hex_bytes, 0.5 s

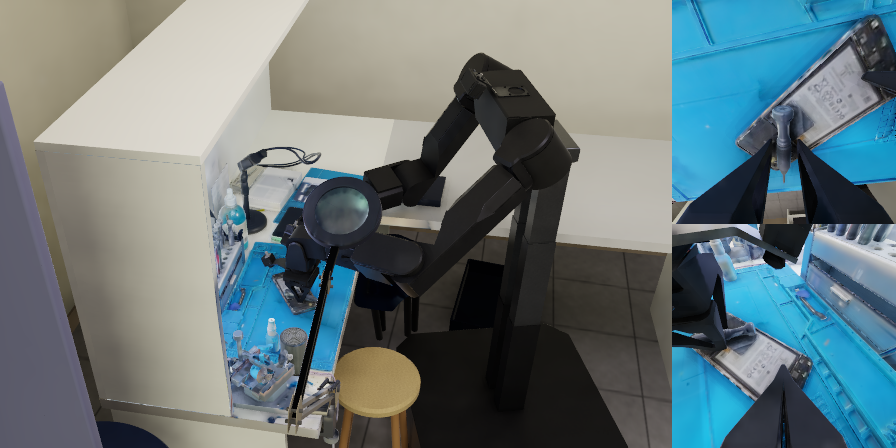R -129 1219 1552, -46 54 -70, -84 0 55, 0. L -86 1219 1461, -1 100 1, 34 -1 94, 28. Camera 1240, 0 56 83, 100 0 0

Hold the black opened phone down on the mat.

8C381379C7FB7F77FEFFF80C7F56D7807849806AED
